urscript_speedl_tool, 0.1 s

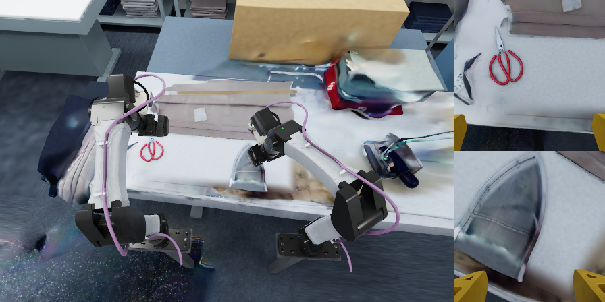R 126 779 432, -6 95 30, 91 -7 41, 59. L -251 654 463, 2 89 46, 100 0 -5, 92. Camera 926, 0 87 50, 100 0 0

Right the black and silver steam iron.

speedl(in_tool([-0.050, 0.149, -0.003, -0.32, -0.14, 0.02]), a=5) # right
rq_move(90) # right
speedl(in_tool([0.000, 0.000, 0.000, 0.00, 0.00, 0.00]), a=5) # left
rq_move(0) # left
